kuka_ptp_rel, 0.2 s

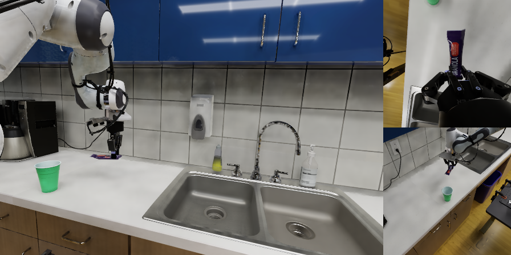R joints 3 37 17 -93 -12 126 95, 653 211 140, -2 0 -100, 95 32 -2, 34. Camera -87 -348 421, 96 25 -15, 26 -97 5

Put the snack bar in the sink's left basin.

PTP_REL {A1 -3.96, A2 -2.32, A3 -1.01, A4 -2.94, A5 1.21, A6 0.90, A7 -5.13}
GRIP(0.0)
